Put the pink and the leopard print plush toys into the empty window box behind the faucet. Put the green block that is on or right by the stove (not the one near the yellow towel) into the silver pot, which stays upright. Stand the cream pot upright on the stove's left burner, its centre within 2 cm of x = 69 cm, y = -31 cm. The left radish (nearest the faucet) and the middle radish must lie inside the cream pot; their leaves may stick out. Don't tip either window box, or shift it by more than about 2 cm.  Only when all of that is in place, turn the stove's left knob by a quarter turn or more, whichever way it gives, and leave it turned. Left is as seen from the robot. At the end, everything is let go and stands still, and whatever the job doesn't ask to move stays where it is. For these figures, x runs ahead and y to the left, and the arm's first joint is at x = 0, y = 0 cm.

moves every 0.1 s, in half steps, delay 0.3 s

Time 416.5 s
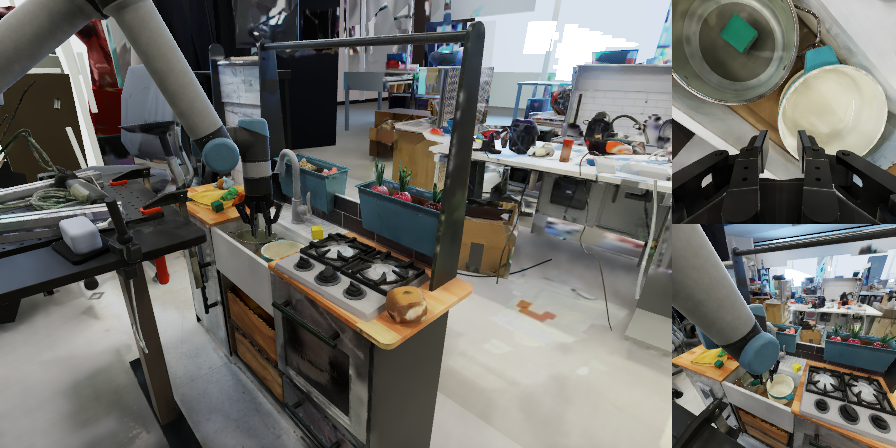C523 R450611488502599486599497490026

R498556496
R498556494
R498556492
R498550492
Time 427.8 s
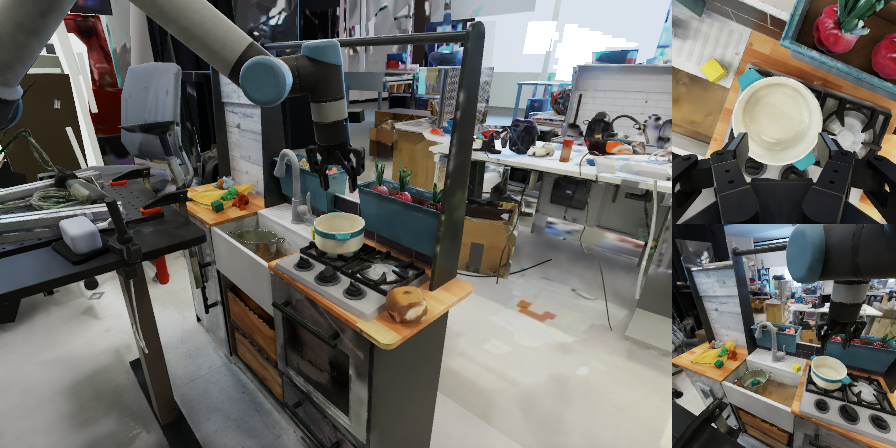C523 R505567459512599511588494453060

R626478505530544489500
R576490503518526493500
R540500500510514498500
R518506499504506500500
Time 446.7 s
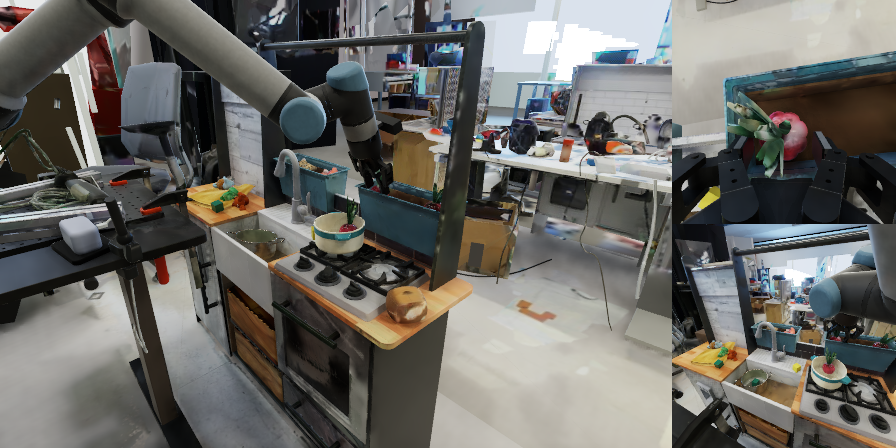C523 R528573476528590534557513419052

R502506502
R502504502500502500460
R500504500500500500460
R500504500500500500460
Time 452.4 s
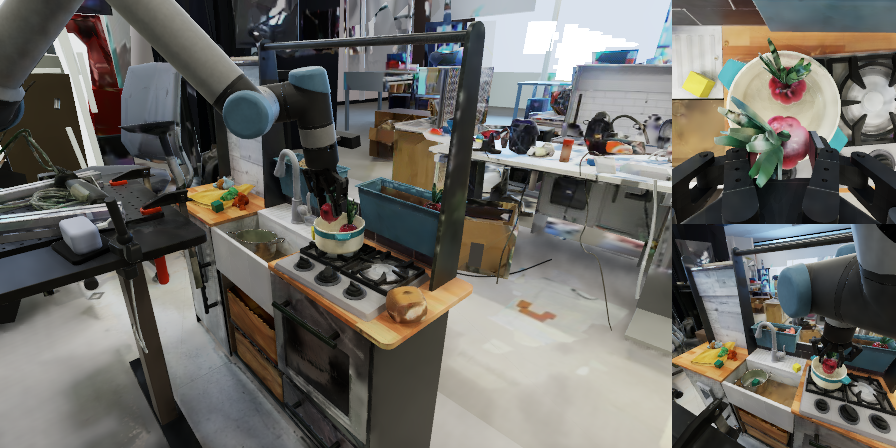C523 R498580456513599512566500425043

hold
hold
hold
R500514500500506500490
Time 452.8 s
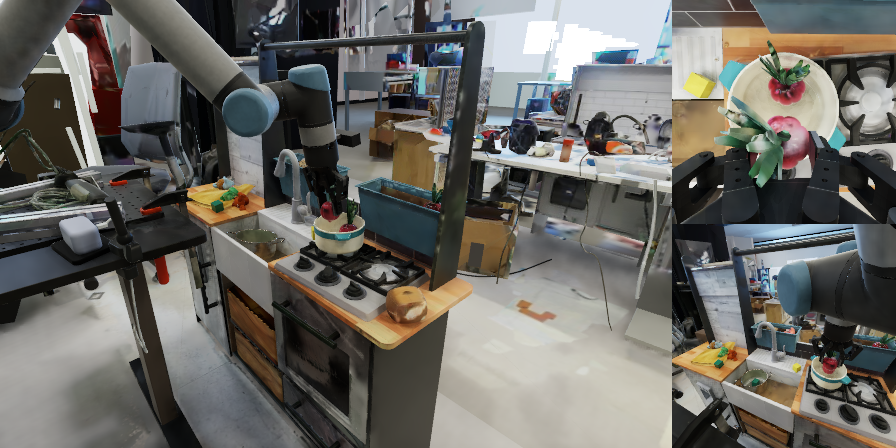C523 R498579456513598512566500425043

R498526502498514500490
R498528502498514500490
R498538502498516502490
R496544504498514502490
R496552504500514504490
R498554504500514502490
R500556504500516502490
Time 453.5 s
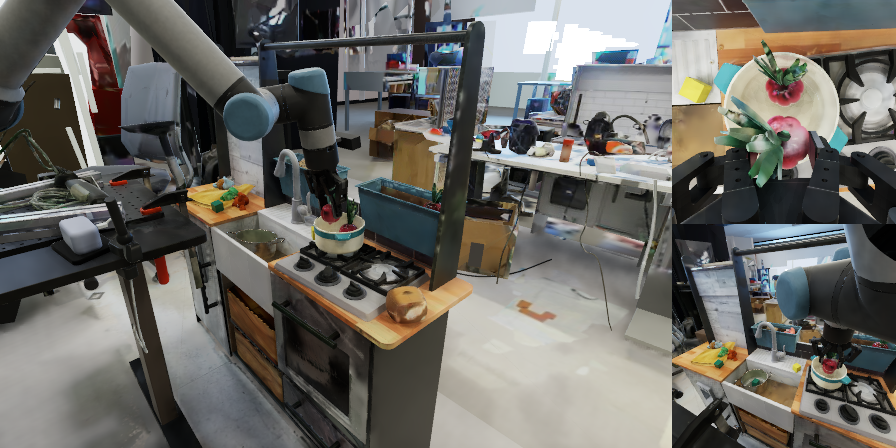C523 R498581456514598511562500421043

R502556504500512502490
R504556504498508502490
R504556506
R504550506
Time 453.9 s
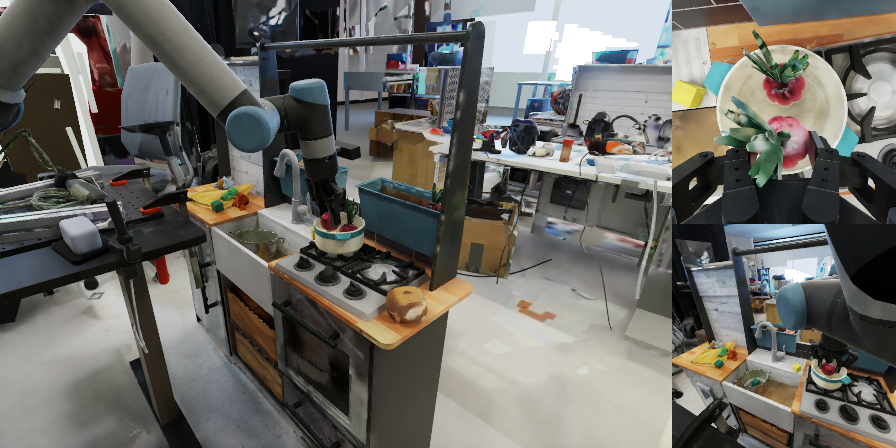C523 R498586456513599510557501418043

R504540504500500500514
R502528502500500500507
R500518502500500500507
R500512502500500500507
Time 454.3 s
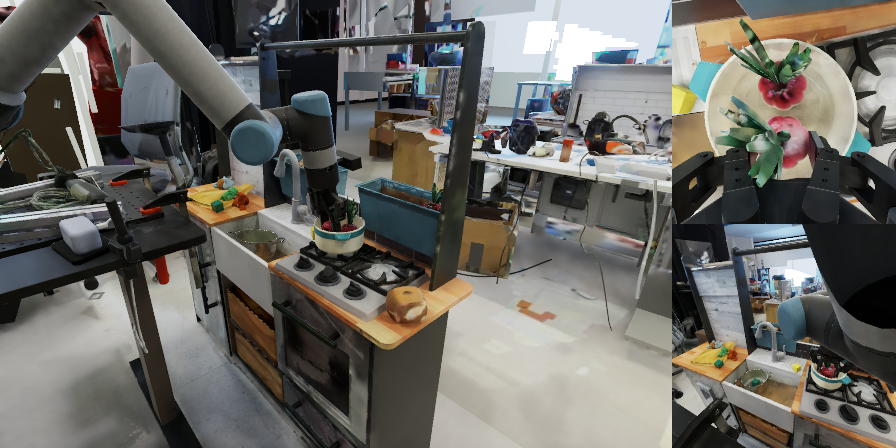C523 R499592457513599509555501416043

R500510500500500500505
R500510500
R500508500
R500506500
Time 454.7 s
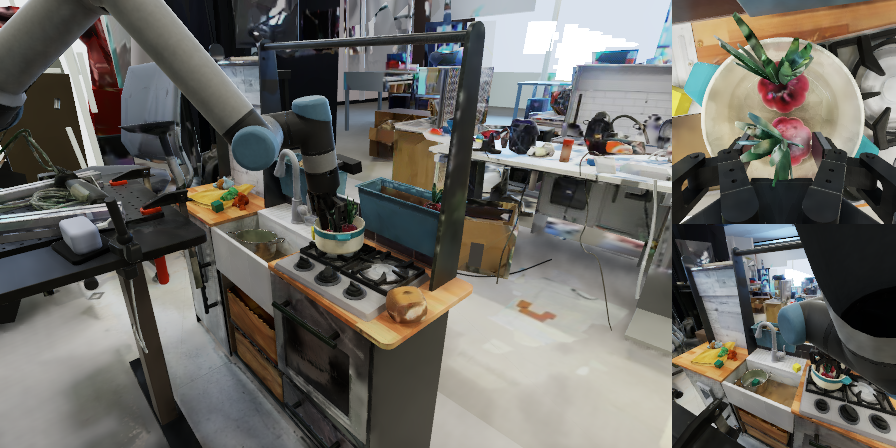C523 R499594457513599509555501416051

hold
hold
hold
hold
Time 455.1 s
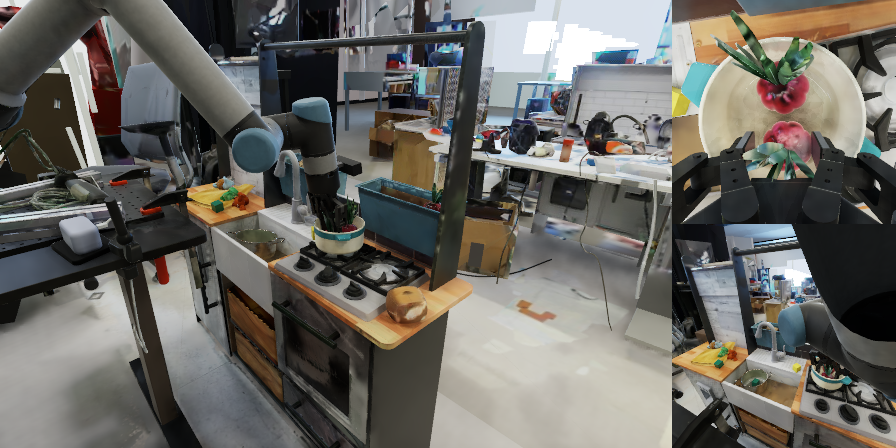C523 R499595457513599509555501416049

hold
R494468498500500500495
R490438494500502500495
R481422487500516502495
R475414481502530504490
R471426475502544506491
R469440473504554508492
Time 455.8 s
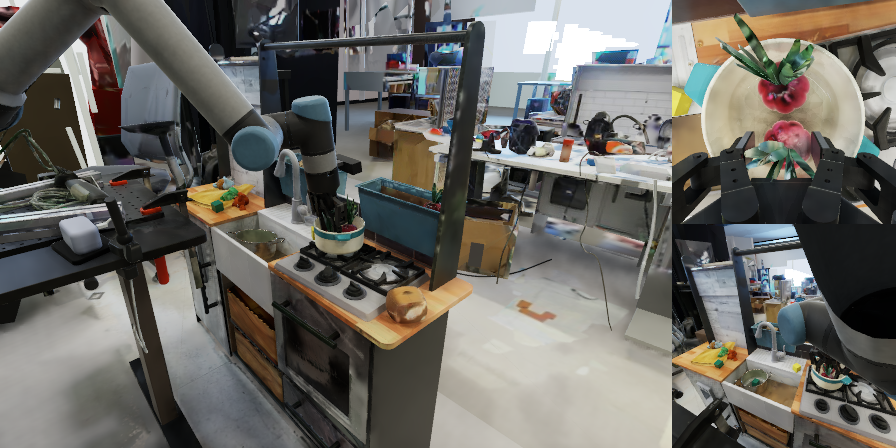C523 R499593457513599509555501416047

R469454471504560508492
R469460471504562508500
R469464471504562508491
R469466471504562508491
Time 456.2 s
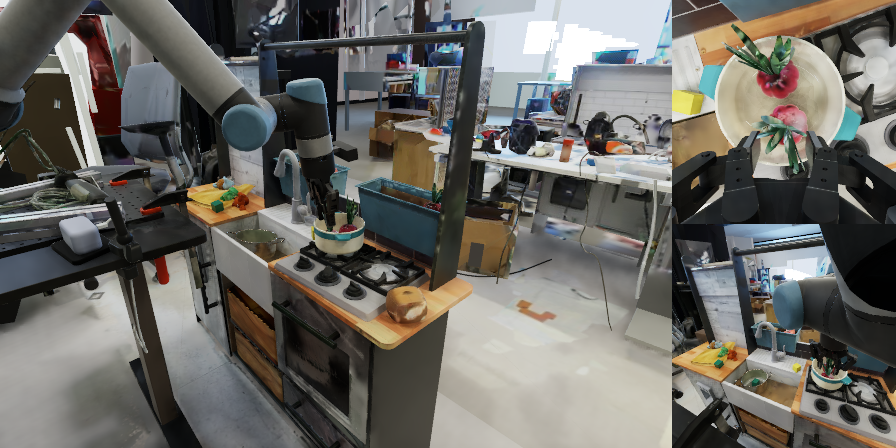C523 R495585455512599508541503409039

R469466471504564506491
R469468471504564506490
R471468471504564506489
R471468471504564508491
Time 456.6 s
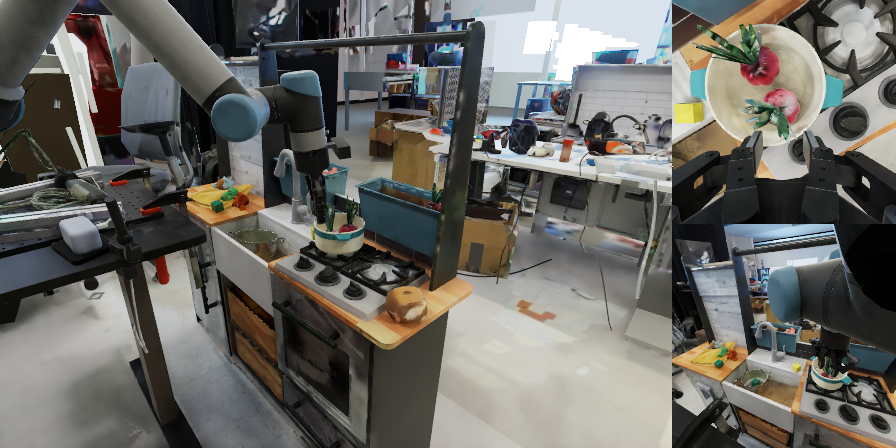C523 R492581452511599507516506401033

R471468471504562508492
R469468471504562508492
R469468471504562508493
R469468471504562508494
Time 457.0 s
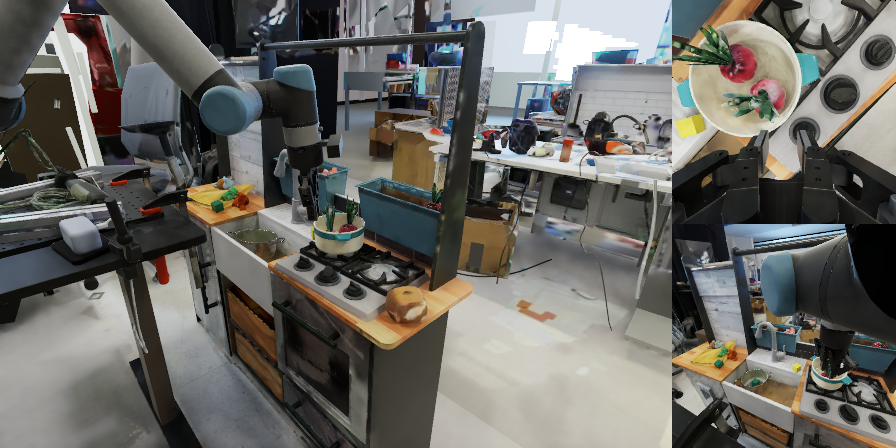C523 R489579450510599507493507401026

R473470475504554506494
R477474477502546506494
R483478483502532504500
R490484488500520502500
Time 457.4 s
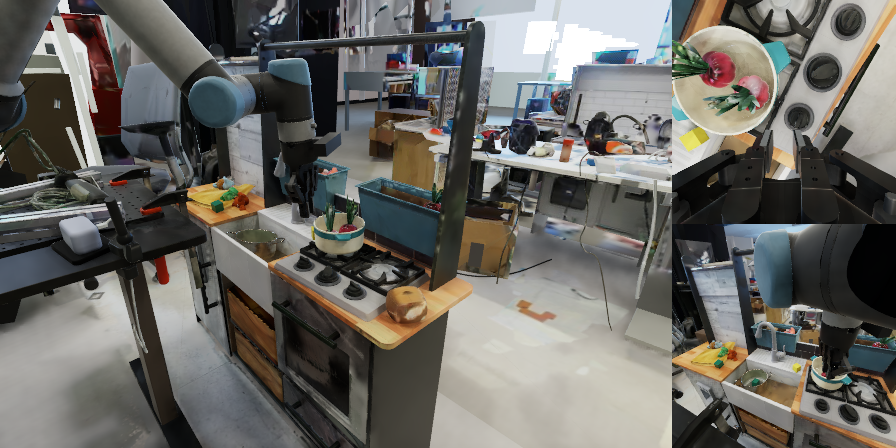C523 R485576446508600506465509407016

R494486492500512500500
R496490494
R496490494
R498490494
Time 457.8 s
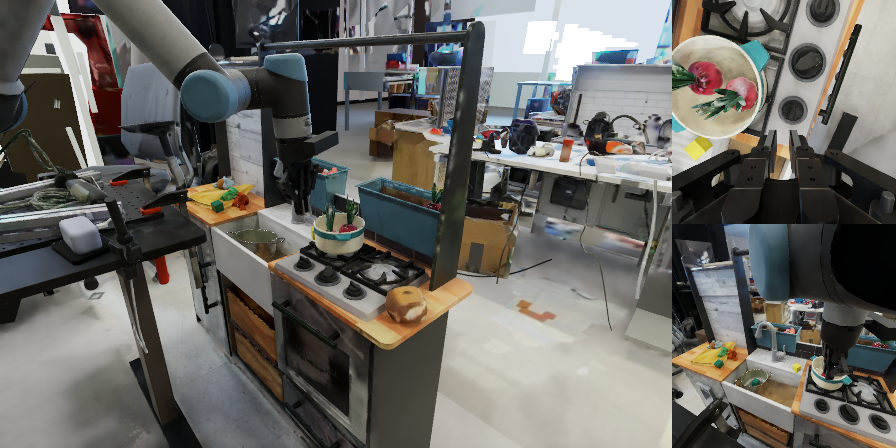C523 R483574445507600506451509413013

R498490496
R500492496
R500496498
hold
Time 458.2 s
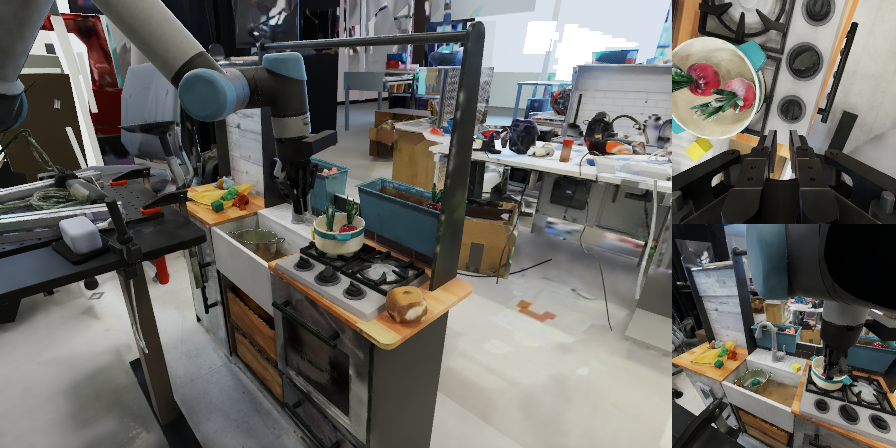C523 R483574444507600506449509414013

hold
hold
hold
R504540502502506500500
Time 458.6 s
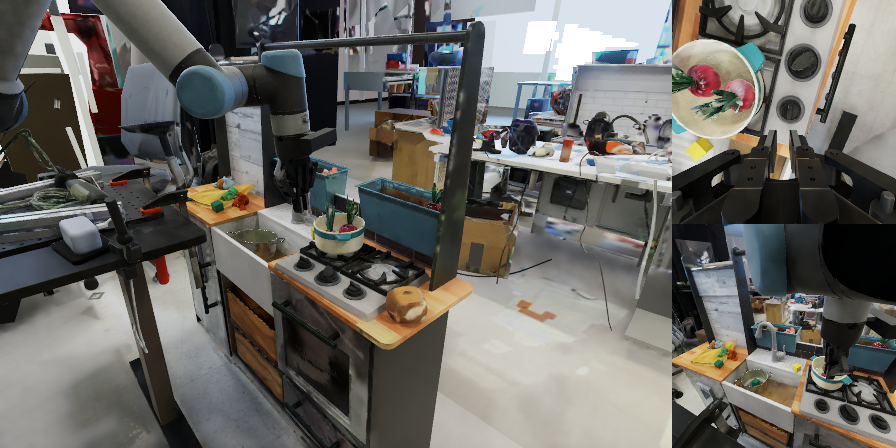C523 R482573444507600506449509414013

R506622502504522500500
R502702502508536498500
R496722502508540498500
R492680502508534498500
R490622502506522500500
R490572500504512502500
R492538500502506502500
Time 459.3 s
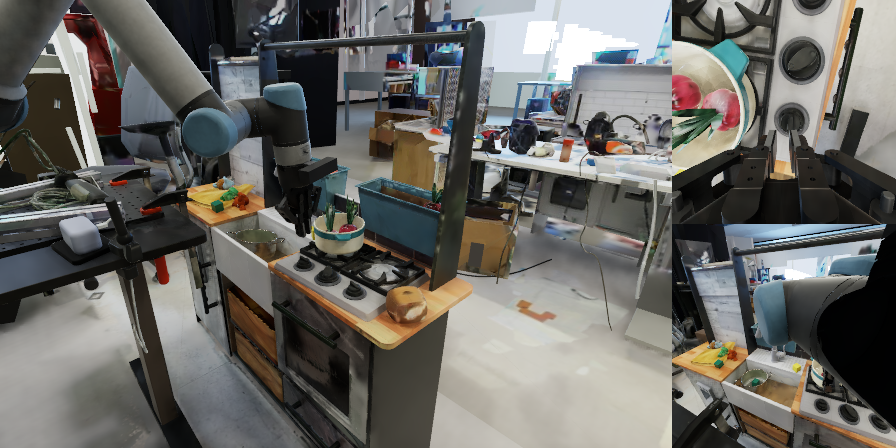C523 R483590444509599507440511421013

R494522500
R496514500
R496510502
R498506502
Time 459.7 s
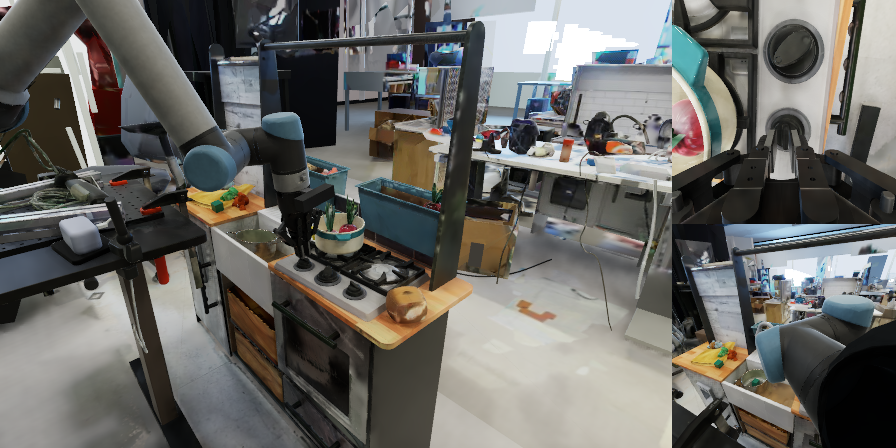C523 R483601444510599508434513426013

hold
hold
hold
R502496500
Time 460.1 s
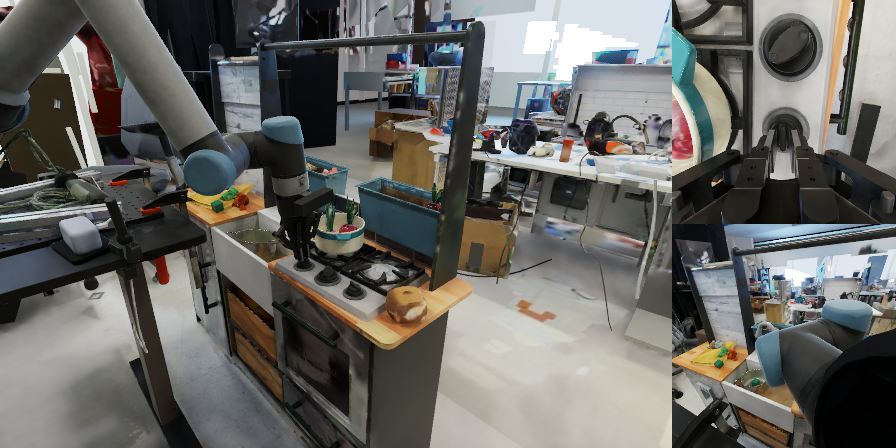C523 R482603444510599508434512426013

R502496500
R502496500
R502496500
R502496500
R502496500
R502496500
R502496500
hold
R502498500496454496500
R500498500492408492500
R500500500488364489500
R500500500483334487500
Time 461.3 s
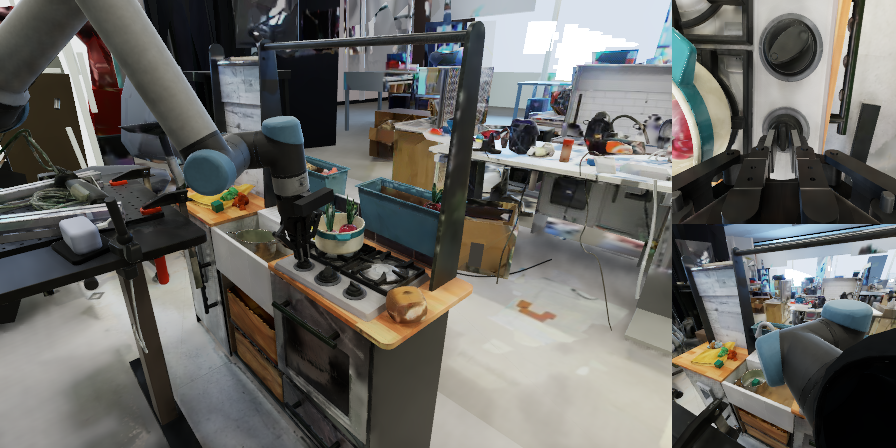C523 R482603444509599508434512426013

R500502500483318485500
R500502500481310485500
R500502500481304485500
R500502500481298485500
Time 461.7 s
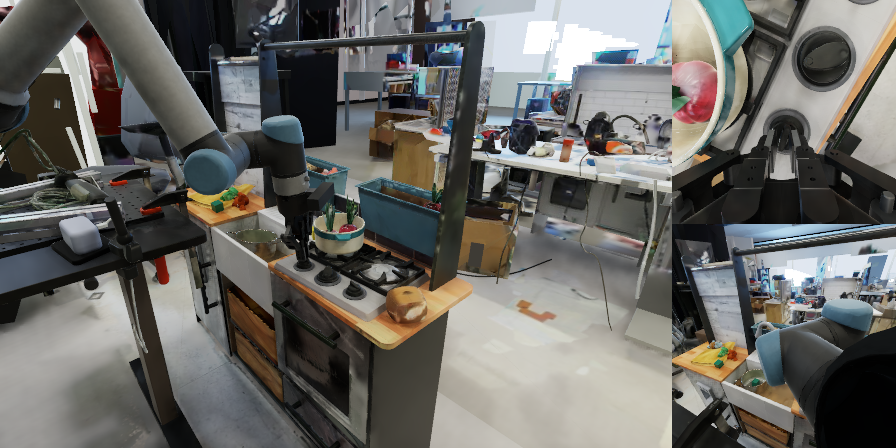C523 R482602444510599508476510403013

R498502500479292483500
R498502500479284483500
R498502500479278483500
R498502500479272483500
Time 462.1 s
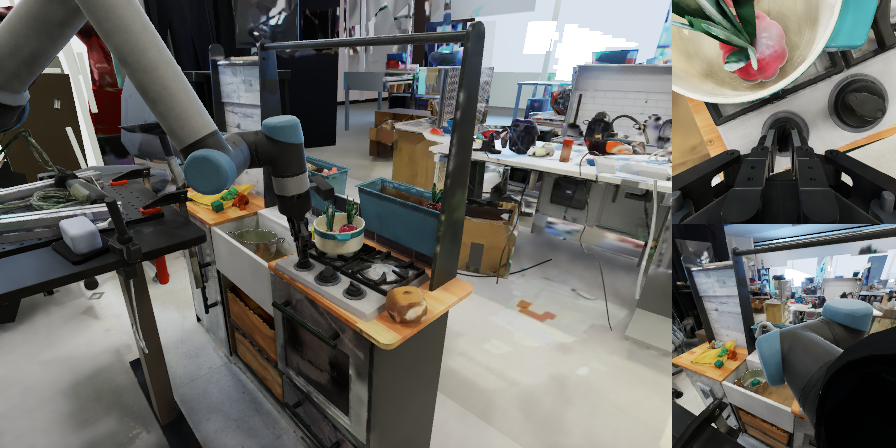C523 R482602444509599508537504407013

R498502502481312485500
R498502502486352489500
R498502502490394492500
R498502502494432494500
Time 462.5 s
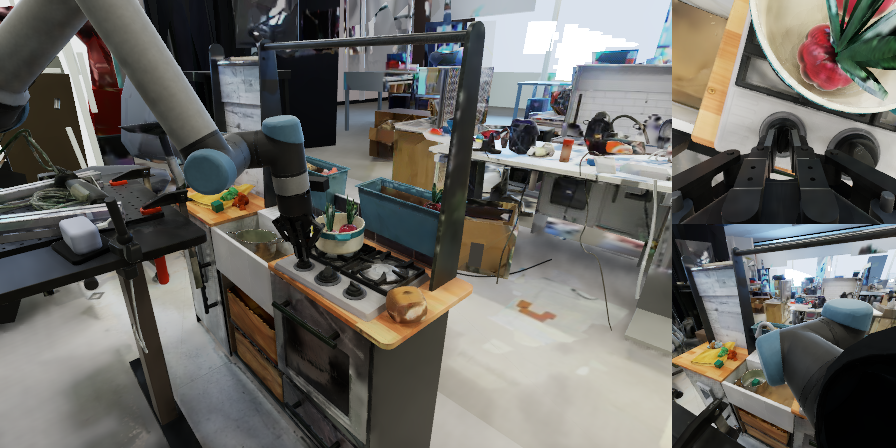C523 R482602444509599508588496453013

R498502500496464498500
R496474498498482498500
R492444496500492500500
R486406491500496500524
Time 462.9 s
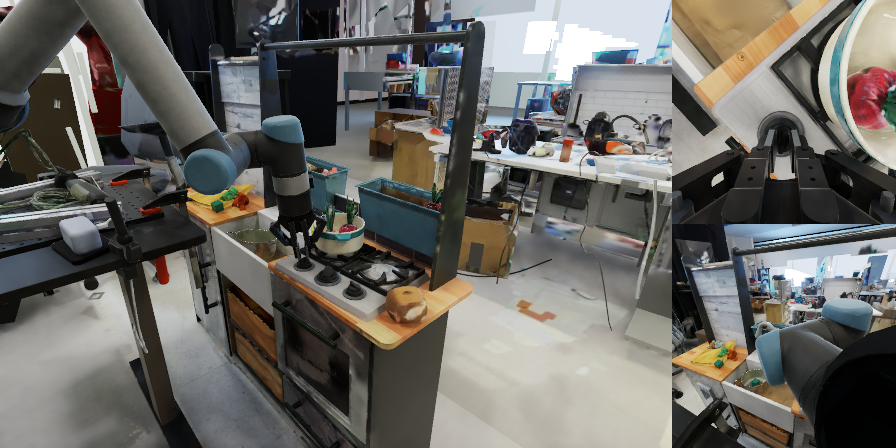C523 R483602444509599508599490510013

R479376487500498500524
R475372483500500500540
R475376483500500500540
R479410485500500502536
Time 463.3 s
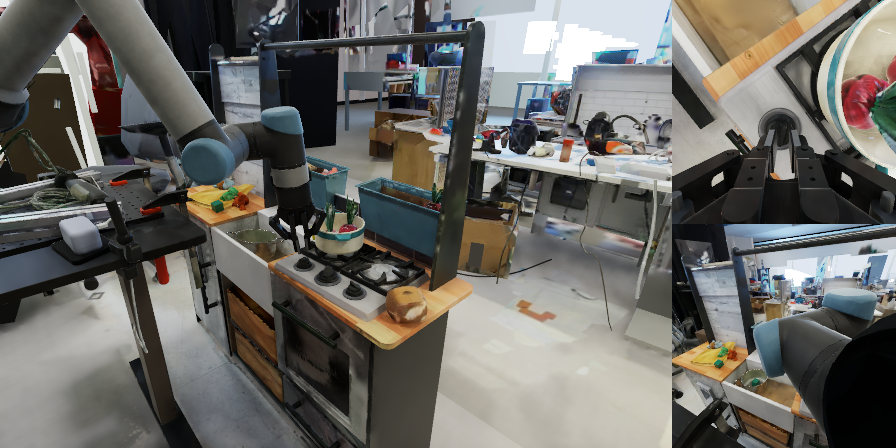C523 R482596443509599508598490515013

R484444489500500502523
R488470493500500502512
R492488496500502502508
R492498496
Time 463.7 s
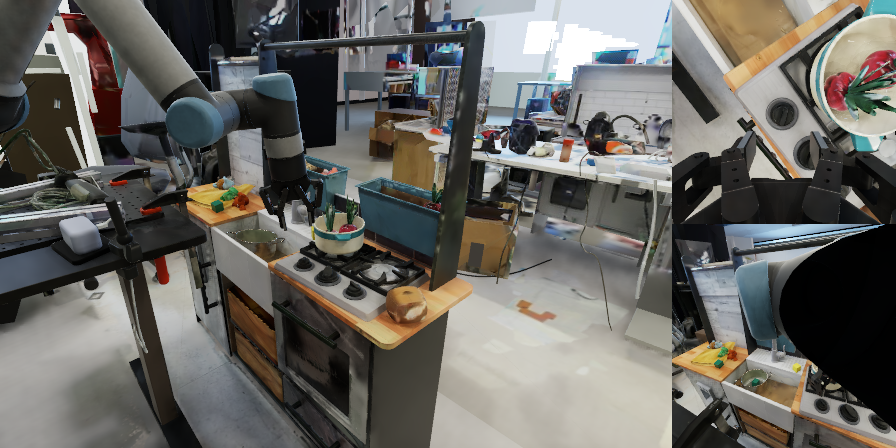C523 R480582442509599508598489516050

R494502498
R494504498
R496504498
hold
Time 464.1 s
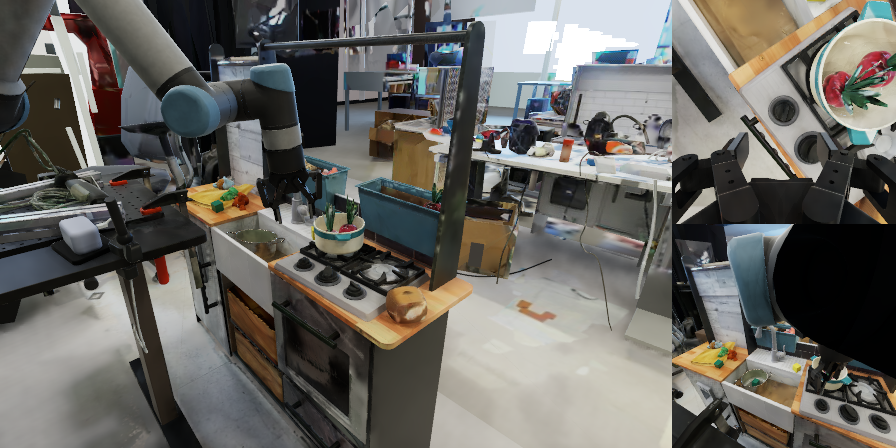C523 R480579441509599508598490516060

hold
hold
hold
hold
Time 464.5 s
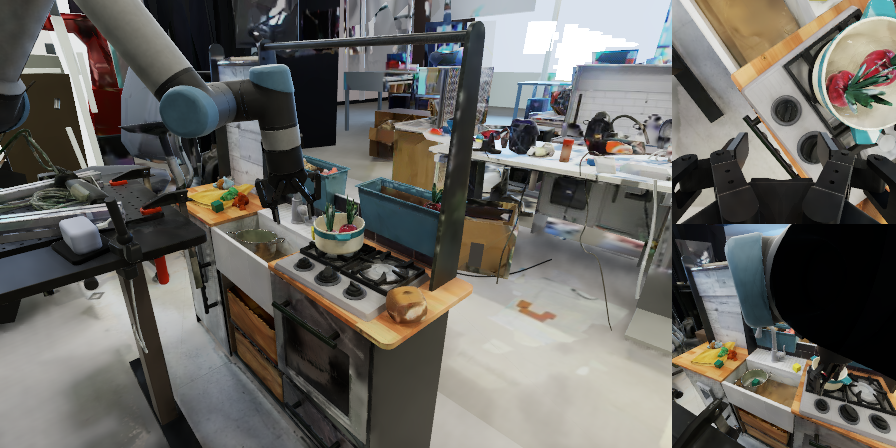C523 R479579441508599508598490515060

hold
hold
hold
hold
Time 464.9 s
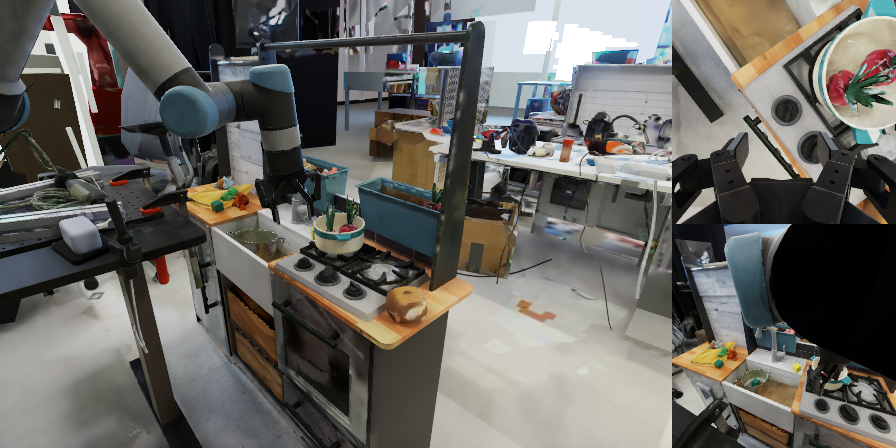C523 R479579441508599508598490515060

hold
hold
hold
hold
